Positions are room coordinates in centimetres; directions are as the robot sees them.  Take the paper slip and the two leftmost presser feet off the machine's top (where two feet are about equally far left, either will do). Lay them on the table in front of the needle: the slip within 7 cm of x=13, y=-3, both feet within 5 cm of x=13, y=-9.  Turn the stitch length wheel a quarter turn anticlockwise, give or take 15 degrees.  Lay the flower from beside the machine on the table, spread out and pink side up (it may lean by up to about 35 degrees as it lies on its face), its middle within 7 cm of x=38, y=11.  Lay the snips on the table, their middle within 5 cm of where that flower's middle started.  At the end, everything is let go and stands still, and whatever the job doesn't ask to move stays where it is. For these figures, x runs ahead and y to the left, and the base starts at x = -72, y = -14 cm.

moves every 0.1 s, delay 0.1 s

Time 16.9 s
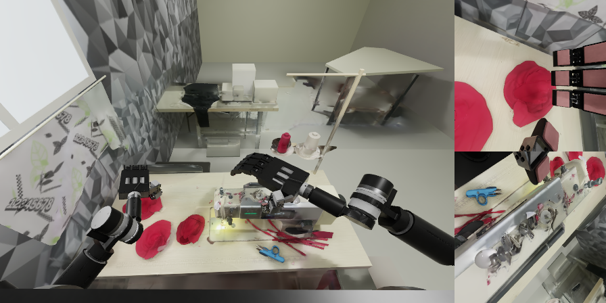C543 R531652351415550484498528596117e655629287 L402685380544563564588483456042e376654259 E500543

B523503499
B523503499
B522502499
B522502499
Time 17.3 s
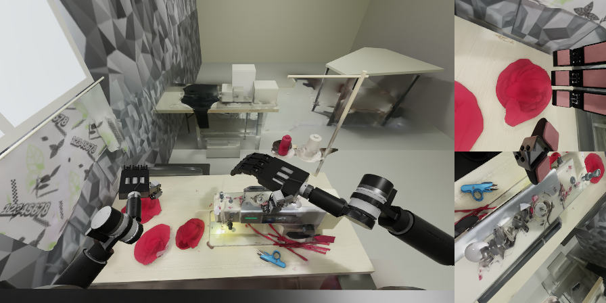C543 R531652351415550482495528596117e656629291 L401685377543563565589483458042e378654255 E500543

B517502499
B512502499
B508502499
hold
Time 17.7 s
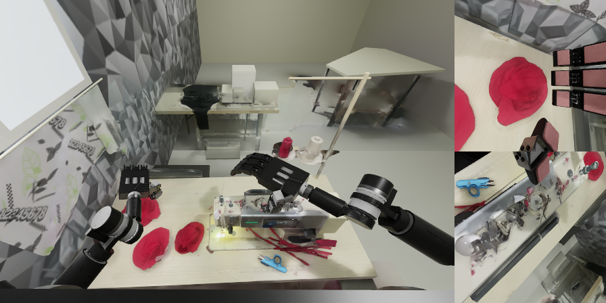C543 R532651351415550485499528596117e655628286 L404684382545563563588483455042e376653261 E500543

hold
hold
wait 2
R505502502499508501500
R510504503499516501500
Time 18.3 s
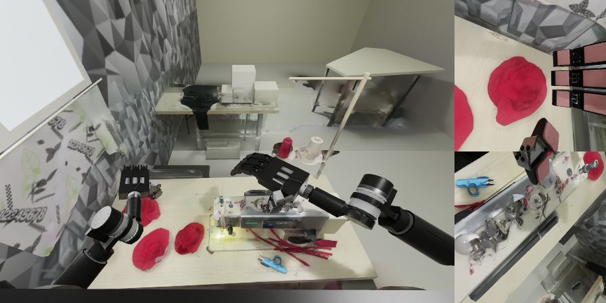C543 R533651352414550487501528596117e654630284 L404684382545563563588483455042e376653261 E500543

R510505501498518502500
R509505501498519502500
R509505501499519502500
R508505501498518502500
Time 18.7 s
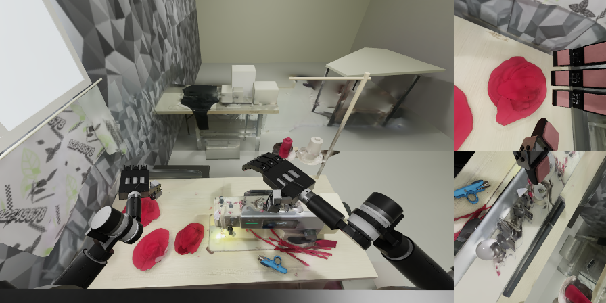C543 R538654354413548510526530592117e642646272 L403685380544563564588483456042e378655259 E500543

R509506501498518502500
R509505502499518502500
R509505502498518501495
R508505502498518501495e451511469
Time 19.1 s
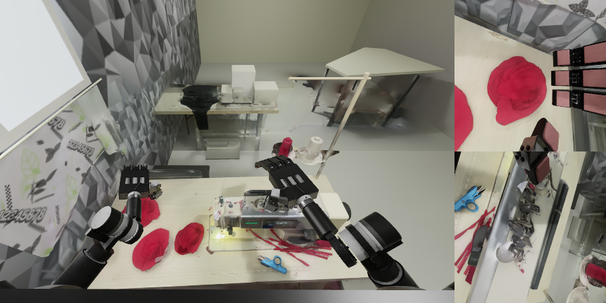C543 R543656355418547533550532580114e625654258 L403685380544563564588483456042e378655259 E500543

R508505502499518502500e450508470
R509506501498519502500
R509505502498519501500
R508505502498518502500
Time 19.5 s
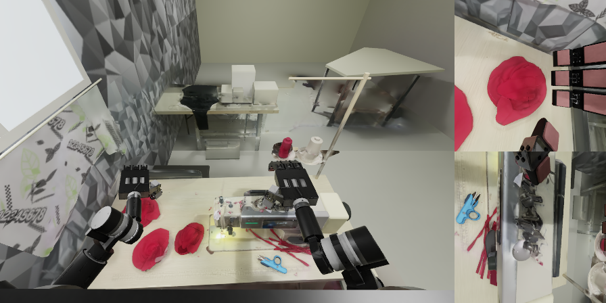C543 R547659357430546554570535562112e605657248 L403685380544563564588483456042e378655259 E500543

R508505502498518501500
R509505503499518501500
R508505503499518501500
R509505503498518501500
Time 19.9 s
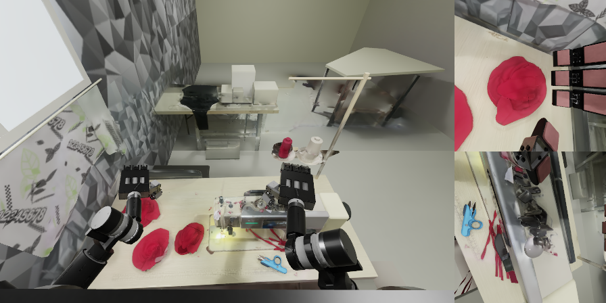C543 R552661358446546571584538539112e589654245 L403685380544563564588483456042e378655259 E500543

R504502501499510501500e488495511
R500499500e502500508
hold
hold
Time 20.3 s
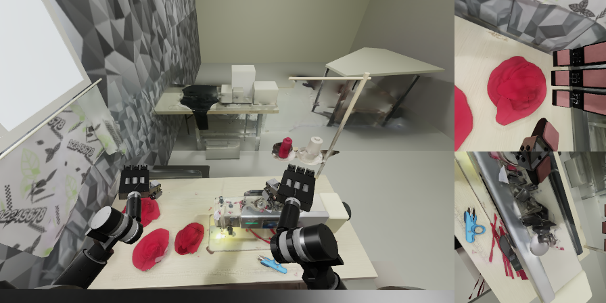C543 R554662358455546576588539528112e583652248 L403685380544563564588483456042e378655259 E500543

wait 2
R500503501
R500505501
R501506501
R501506501e510503508
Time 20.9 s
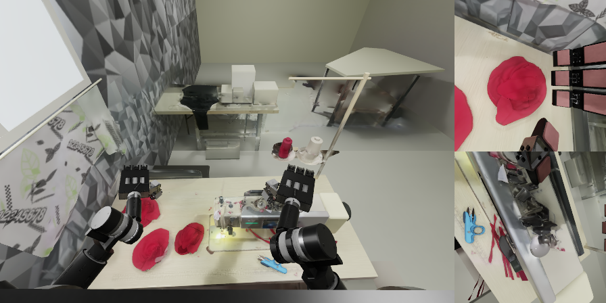C543 R554663359455546576588539528112e584652249 L403685380544563564588483456042e378655259 E500543

R501506501e511503510
R501504503
R500503505500492499500
R499502507500485499500
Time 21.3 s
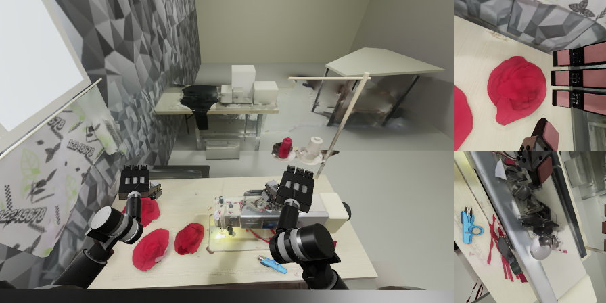C543 R553665360453546575587539531112e588653251 L403685380544563564588483456042e378655259 E500543

R501501508500484500500
R501501508500485500500
R501501508500485500500
R501501508500484500500
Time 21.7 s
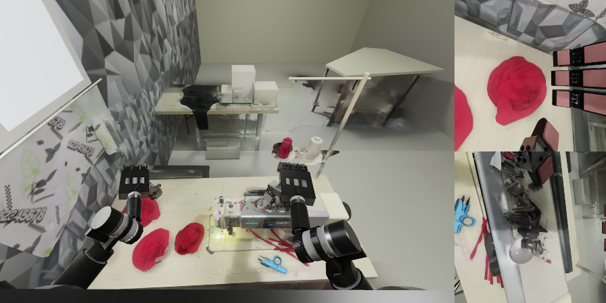C543 R552665363436546561577539551112e602656253 L403685380544563564588483456042e378655259 E500543

R501500508500484500500
R501500507500484499500
R500501507500484500500
R500501507501484500500
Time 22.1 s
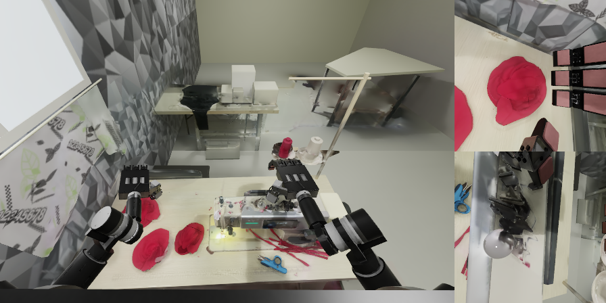C543 R551665366422546543561539569112e620655259 L403685380544563564588483456042e378655259 E500543

R501501507501484499500
R500501507500485499500
R500501507500485499500
R500501507500484499500
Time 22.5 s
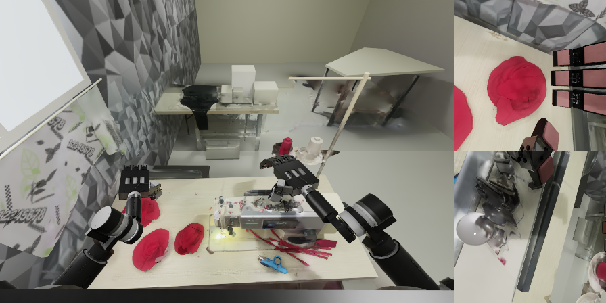C543 R549665368414546523543539582112e638648269 L403685380544563564588483456042e378655259 E500543

R501501506500484500500
R501501506500485500500
R501501506500486499500
R500501505500486499500
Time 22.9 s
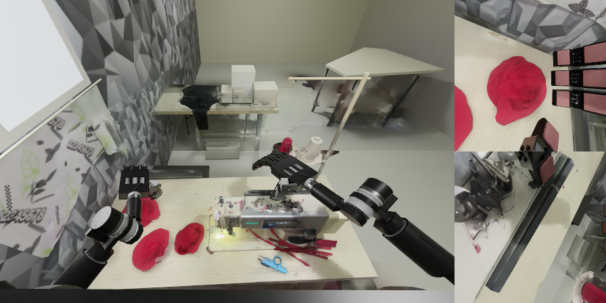C543 R548665370411545501521539590112e654636281 L403685380544563564588483456042e378655259 E500543

R501501504500488499500
R502501505501490499500
R501501503501495499500e506487510
R502501502e499501500
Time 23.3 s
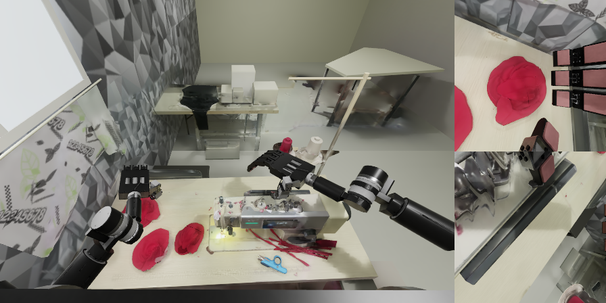C543 R547665371412546487506538592112e662623291 L403685380544563564588483456042e378655259 E500543

R500495498500503500488
R501489498502506499488
R500490498501504500500
R500496497502506499486
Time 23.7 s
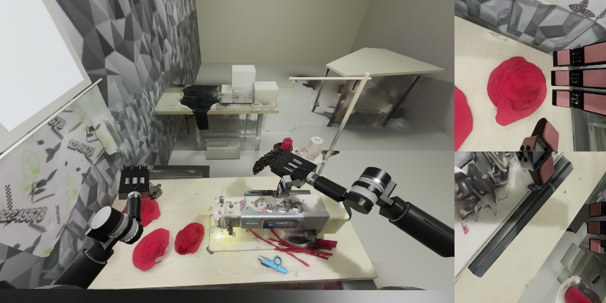C543 R548662371412548492511537592100e659628287 L404685380544563564588483456042e378655259 E500543

R501499496504510498486e473539468
R499500495502507500500e479528476
R499501495501506500487
R501500498503507498487
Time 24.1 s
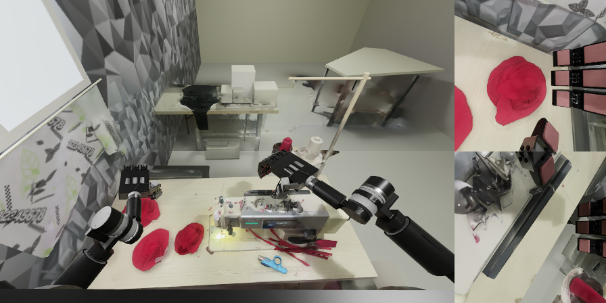C543 R549662370413550503522532592079e652639278 L403685380544563564588483456042e378655259 E500543

R499501496502507499500
R500501496502506499486
R500500497502506499487
R500500497502506499500
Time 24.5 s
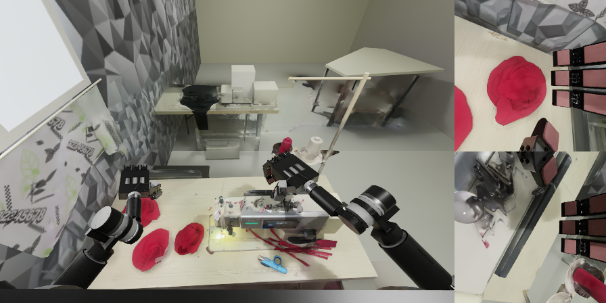C543 R549662369415552514532528590059e644646271 L403685380544563564588483456042e378655259 E500543

R499500497501505499500
R499501497501505499487
R500501498502506499487
R500501497502506499500
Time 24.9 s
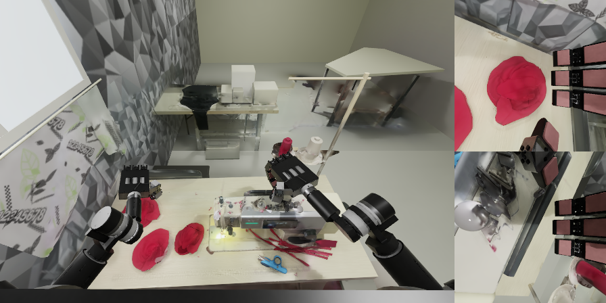C543 R550662368418553523541525588045e637650265 L403685380544563564588483456042e378655259 E500543

R499500497502505500500
R500500497502505500487
R500501497502506499487
R500501497502506499500
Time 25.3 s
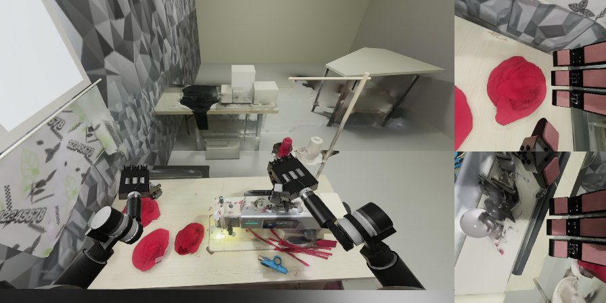C543 R550662367421553531548522585032e629654259 L403685380544563564588483456042e378655259 E500543

R499501497502505499500
R499501498
hold
hold
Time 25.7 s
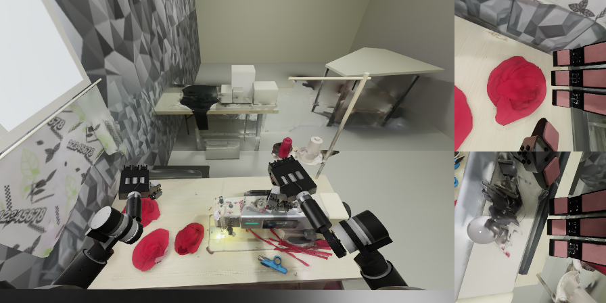C543 R550662366424553537553519582032e623656254 L403685380544563564588483456042e378655259 E500543

hold
hold
hold
R499504502500498500500
R498508505500496500500
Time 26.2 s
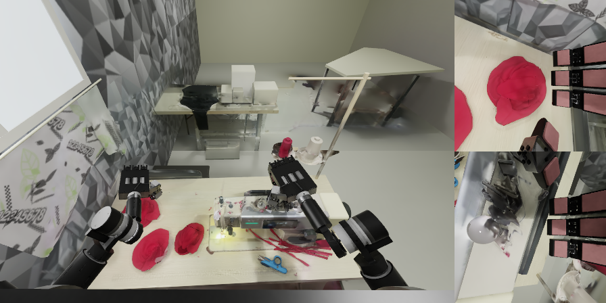C543 R550663366423553536553519583032e623656254 L403685380544563564588483456042e378655259 E500543

R500506504
R501504501
R500505500
R500506500
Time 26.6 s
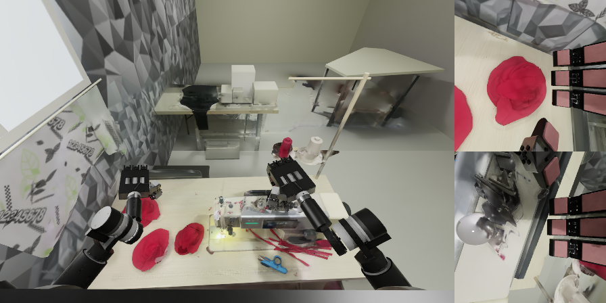C543 R549665368422553534550519584032e625655256 L403685380544563564588483456042e378655259 E500543

R500505500
R500504501499500500495
R500502502499500500495
R500501503500500500496
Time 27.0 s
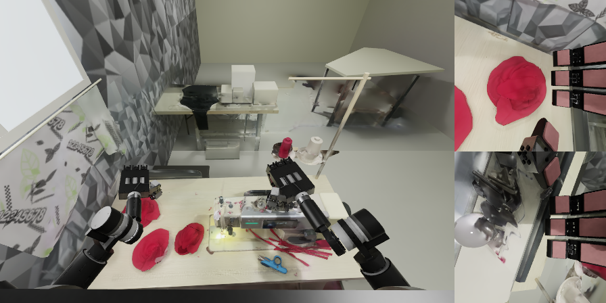C543 R549666368422553534550520584027e625655255 L403685380544563564588483456042e378655259 E500543

R500501503500500500495
R500501502500500500494
R500502501500500500493
hold
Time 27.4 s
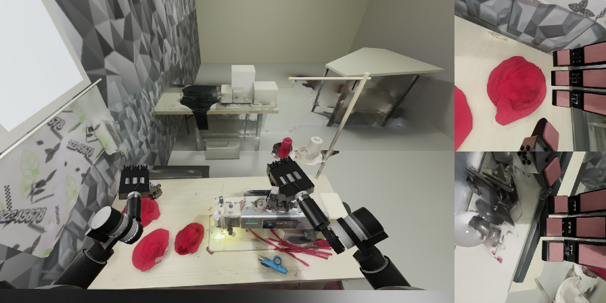C543 R550667369422553534550520584015e625655256 L403685380544563564588483456042e378655259 E500543

hold
R500496500
R500492500
R500491497
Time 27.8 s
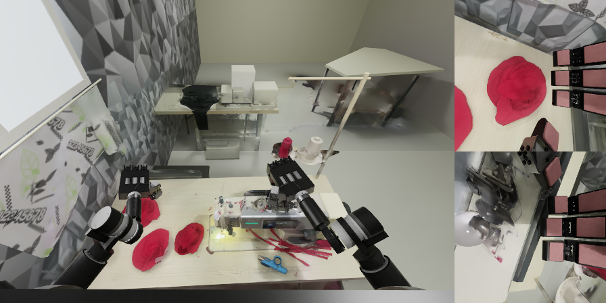C543 R549666369422553534550520584015e625655256 L403685380544563564588483456042e378655259 E500543

R500491495
R500491493
R500491491
R500495494
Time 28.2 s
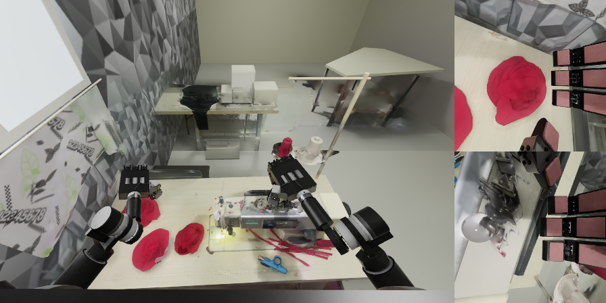C543 R549662366422553534550520584015e626655257 L403685380544563564588483456042e378655259 E500543

hold
hold
hold
R490493481501499498500
R480487461503498497500
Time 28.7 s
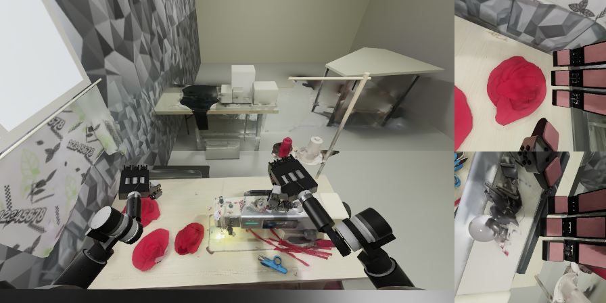C543 R549660364423554534550519584015e625655255 L403685380544563564588483456042e378655259 E500543

R475489453503497498500
R476492452502497498500
R476497452503496498500
R476501451503495499500
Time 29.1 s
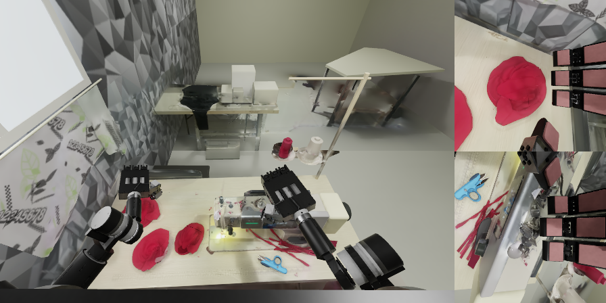C543 R539656345424555533547513587015e620658242 L403685380544563564588483456042e378655259 E500543

R477504450503495500500
R477504450503495500500
R477508453503495499500
R478511457503495499500
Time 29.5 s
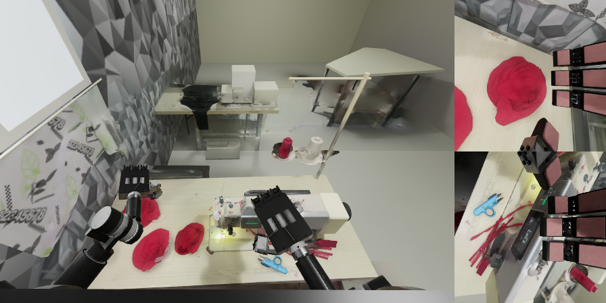C543 R529657324422554531541508591015e617657223 L403685380544563564588483456042e378655259 E500543

R479520465502496499500
R480526472502498500500e479484445
R482535481502500499500e472483451
R484544488501501499500
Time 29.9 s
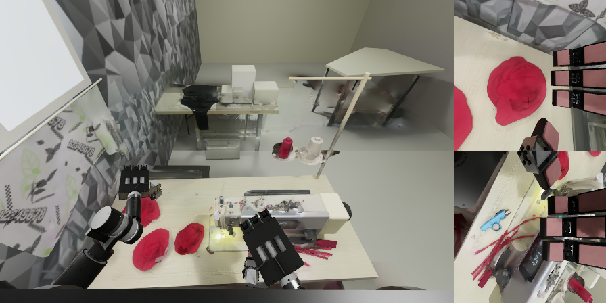C543 R520666311420552530537504593015e612654206 L404685380544563564588483456042e378655259 E500543

R483547495502501499500
R483549500504501498500
R483550501504501498500
R483550501503501498500
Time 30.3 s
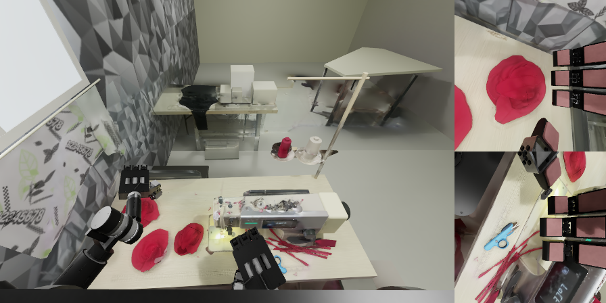C543 R513687309421552533539502592015e609655210 L403685380544563564588483456042e378655259 E500543

R490528501e488503514 Le501500500
R497505501e498501505 Le501500500
Re504502508 Le501500501
Re505503511 Le501500501
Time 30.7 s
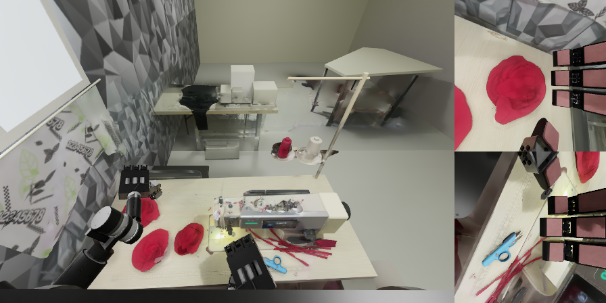C543 R510697309422552534540499592015e606657218 L403685380544563564588483456042e378655259 E500543

Re505502511 Le501500501
Re504502512 Le501500501
Re505503514 Le501500501
Re506503516 Le501500501
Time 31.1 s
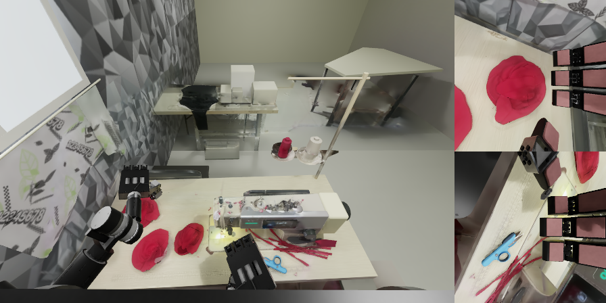C543 R510697309422552534540499592015e607658222 L403685380544563564588483456042e378655259 E500543

hold
hold
hold
hold
